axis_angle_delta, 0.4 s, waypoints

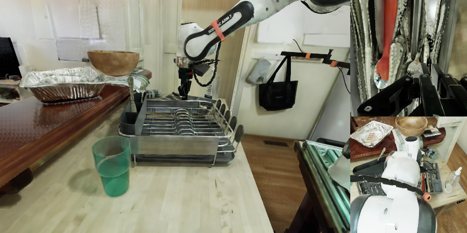R 675 -156 93, -1 -10 -99, -1 99 -10, 9. Camera 397 638 374, 35 -84 -42, -92 -40 4

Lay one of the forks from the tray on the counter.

position: -0.5 2.7 8.1; rotation: -0.18 -0.98 0.10 0.2; gripper: 0.0
